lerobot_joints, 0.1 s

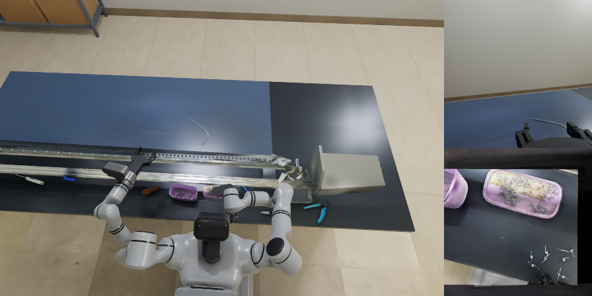R joints 64 103 -132 -109 -116 -102 259, 200 -60 23, 0 0 -100, 26 -97 0, 6. L joints -3 -111 38 120 109 78 -154, 427 337 269, 93 -23 -27, -24 -97 2, 66. Camera -95 -34 1325, 47 2 -88, 5 -100 0
{"right_j1.pos": 63.7, "right_j2.pos": 103.3, "right_j3.pos": -131.9, "right_j4.pos": -108.7, "right_j5.pos": -116.1, "right_j6.pos": -101.5, "right_j7.pos": 259.0, "right_grip.pos": 9, "left_j1.pos": -2.8, "left_j2.pos": -110.9, "left_j3.pos": 38.1, "left_j4.pos": 120.2, "left_j5.pos": 109.4, "left_j6.pos": 78.4, "left_j7.pos": -154.2, "left_grip.pos": 100}

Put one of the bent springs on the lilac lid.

{"right_j1.pos": 66.2, "right_j2.pos": 102.2, "right_j3.pos": -128.7, "right_j4.pos": -110.2, "right_j5.pos": -112.9, "right_j6.pos": -104.3, "right_j7.pos": 260.3, "right_grip.pos": 4, "left_j1.pos": -2.8, "left_j2.pos": -110.9, "left_j3.pos": 38.1, "left_j4.pos": 120.2, "left_j5.pos": 109.4, "left_j6.pos": 78.4, "left_j7.pos": -154.2, "left_grip.pos": 100}
